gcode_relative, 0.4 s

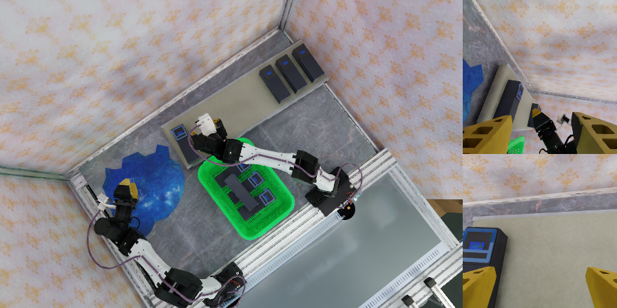R 512 -65 150, 73 -11 -67, -19 -98 -4, 77. L 522 285 214, 66 -72 -20, 16 -12 98, 51. Camera 241 35 1424, 10 -9 -99, -66 -75 0

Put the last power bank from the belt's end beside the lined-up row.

T1 G91 G1 X6.5 Y47.2 Z-1.7 A-0.8 B-2.6 C-0.5 S77.3
T2 G91 G1 X10.8 Y-17.7 Z9.5 A-2.5 B-3.1 C-3.5 S52.0
